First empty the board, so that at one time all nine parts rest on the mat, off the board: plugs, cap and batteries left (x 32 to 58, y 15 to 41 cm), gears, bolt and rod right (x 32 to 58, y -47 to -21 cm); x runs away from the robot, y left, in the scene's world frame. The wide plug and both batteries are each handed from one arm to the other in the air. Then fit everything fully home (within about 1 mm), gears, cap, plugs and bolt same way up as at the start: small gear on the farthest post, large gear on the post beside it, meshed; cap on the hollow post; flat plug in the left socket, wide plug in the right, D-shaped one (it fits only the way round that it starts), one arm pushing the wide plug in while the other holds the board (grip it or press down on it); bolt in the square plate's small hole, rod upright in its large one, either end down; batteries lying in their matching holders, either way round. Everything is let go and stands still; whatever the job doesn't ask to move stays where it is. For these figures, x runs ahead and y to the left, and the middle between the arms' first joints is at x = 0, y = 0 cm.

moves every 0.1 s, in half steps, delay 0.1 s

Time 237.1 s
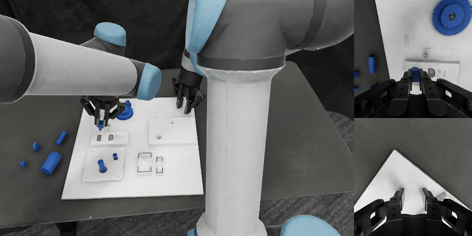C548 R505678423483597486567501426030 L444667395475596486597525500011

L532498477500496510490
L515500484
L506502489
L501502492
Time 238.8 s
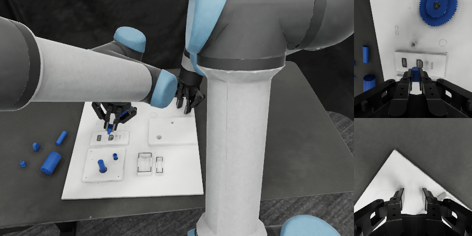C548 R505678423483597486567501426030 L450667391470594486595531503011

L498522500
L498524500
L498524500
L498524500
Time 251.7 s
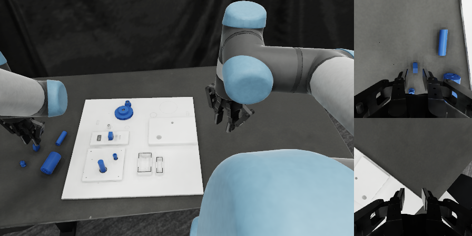C548 R530640372500600500567501426030 L393671382500600499598499479026

L502498502
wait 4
L500514500
L500536500
L500548500
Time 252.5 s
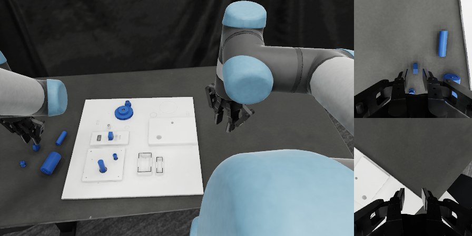C548 R530640372500600500567501426030 L393671382500600500598500479026

L501544496
L501534496
L501522494
L501516494
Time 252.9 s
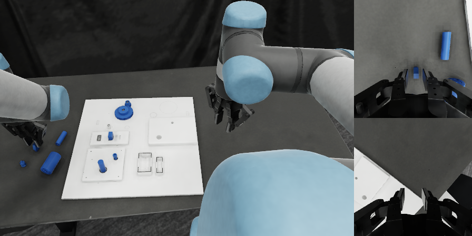C548 R530640372500600500567501426030 L393675383500600500598500479026

L501512494
L501510494
L501508494
L501506496
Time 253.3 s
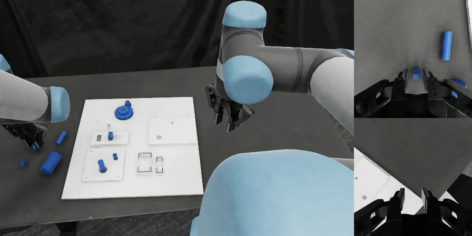C548 R530640372500600500567501426030 L393676383500600500598500479026

L501502496
hold
hold
hold
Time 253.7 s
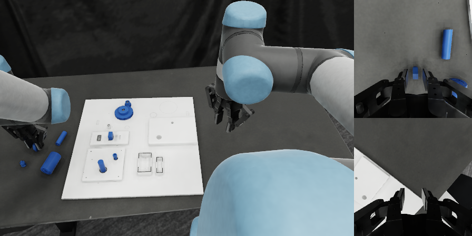C548 R530640372500600500567501426030 L393677382500600499598499479026

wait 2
L500498502502500500485
L500500500502500500485
L500500500502500500474
L500500500502500500475
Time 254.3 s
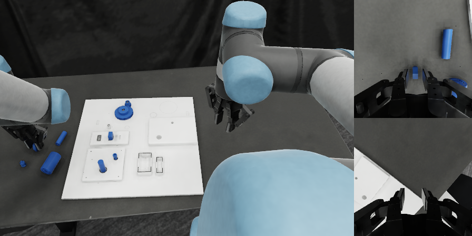C548 R530641372500600500567501426030 L393677382500600499598500479019

L500500500500500500488
L500500502500500500489
L500500502500500500491
L500500500500500500491
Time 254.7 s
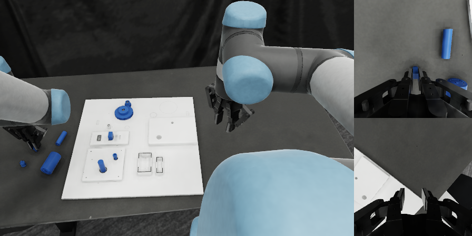C548 R530641372500600500567501426030 L393677382500600500598500479009

L500500500500500500491
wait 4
L500488500
L500476500
L500464502
L500456502
L499450504
L500448502
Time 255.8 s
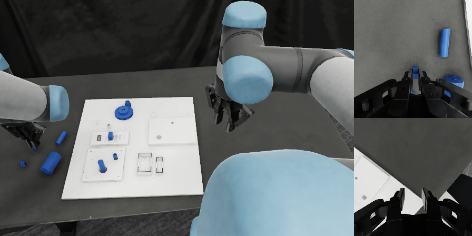C548 R530641372500600500567501426030 L393674382500600499598500479009

L499448504
L500458502
L499470504
L500482502
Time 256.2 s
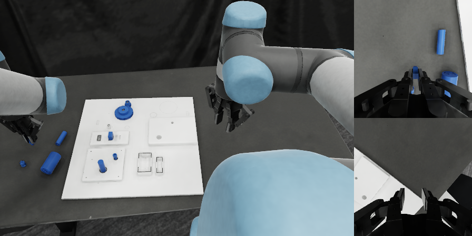C548 R530641372500600500567501426030 L393669382500600499598500479009

L499490504
L499494504
L499496504
L500496502
